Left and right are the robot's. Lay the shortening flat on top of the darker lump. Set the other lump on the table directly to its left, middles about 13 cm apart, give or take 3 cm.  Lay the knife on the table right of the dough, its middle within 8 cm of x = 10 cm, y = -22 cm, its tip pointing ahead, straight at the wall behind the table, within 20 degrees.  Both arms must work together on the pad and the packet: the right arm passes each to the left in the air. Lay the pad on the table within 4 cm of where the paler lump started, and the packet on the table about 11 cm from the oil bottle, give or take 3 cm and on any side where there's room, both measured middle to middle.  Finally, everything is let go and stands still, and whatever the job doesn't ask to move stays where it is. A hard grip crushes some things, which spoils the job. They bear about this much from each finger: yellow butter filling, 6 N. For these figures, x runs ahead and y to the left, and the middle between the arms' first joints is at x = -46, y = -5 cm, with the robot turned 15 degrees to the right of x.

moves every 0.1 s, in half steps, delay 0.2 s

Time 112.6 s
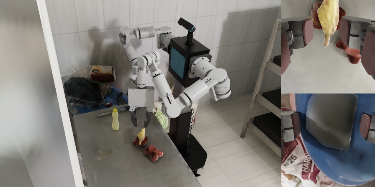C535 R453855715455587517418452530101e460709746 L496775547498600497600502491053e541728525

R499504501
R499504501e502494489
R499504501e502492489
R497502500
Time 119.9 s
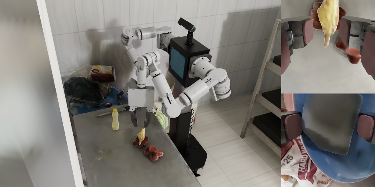C535 R454854716450585519420447529071e463706737 L496775547498600497600502491053e541728525

R501474501500500500508
R502468491496496496507
R502464486493492493506
R503446479487486491506
R508430473482482487505
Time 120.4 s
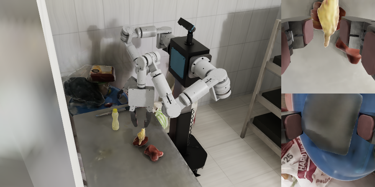C535 R454848714452586515418449528071e463698743 L496775547498600497600502491053e541728525

R506424473482482487505e511398604
R501422472482484487506e527392605
R500420473482484487506
R501422472482484487506
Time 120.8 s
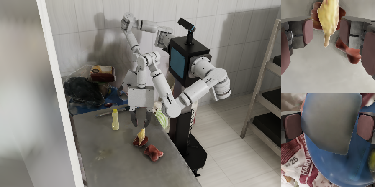C535 R458831706463593494408465520071e468676764 L496775547498600497600502491053e541728525

R493420475482484490507e570400590
R501424474481484488507e554448613
R497422473482484490506
R501424472482486487507
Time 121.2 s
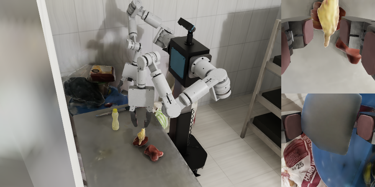C535 R461817701474594480404475509071e477660782 L496775547498600497600502491053e541728525

R499456483488494492507
R496490496497500497505
hold
R501500501500500500505
